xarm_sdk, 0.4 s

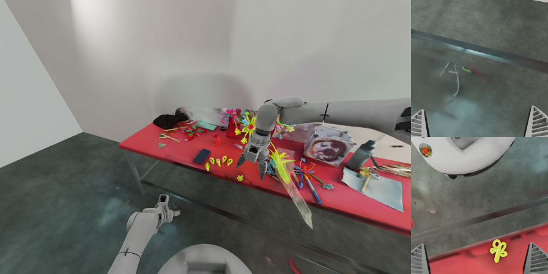R 491 -200 142, 0 0 -100, 56 83 0, 119. L 438 245 -195, 50 3 -87, 2 -100 -2, 119. Base. Camera 46 28 646, 83 1 -55, 3 -100 3
right.set_servo_cartesian([491.4, -200.0, 141.8, -180.0, -0.1, 145.9])
right.set_gripper_position(840)
left.set_servo_cartesian([437.9, 245.1, -194.7, -178.5, -30.0, 0.2])
left.set_gripper_position(844)
base.move(0.0, 0.0, 0.0)

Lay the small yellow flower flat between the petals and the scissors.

right.set_servo_cartesian([491.3, -199.7, 141.9, -180.1, -0.1, 145.9])
left.set_servo_cartesian([438.0, 245.1, -194.7, -178.5, -30.0, 0.2])
base.move(18.1, -7.0, 1.3)
